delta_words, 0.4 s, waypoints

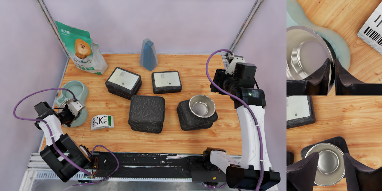R 330 666 443, 0 64 77, 99 11 -9, 42. L -376 863 390, 37 68 63, 67 28 -69, 8. Camera 947, -1 86 51, 100 1 0

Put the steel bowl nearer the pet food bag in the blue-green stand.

R right 1 up 54 away 22 tipaway 1 close 42 L up 1 near 3 tipaway 0 open 16
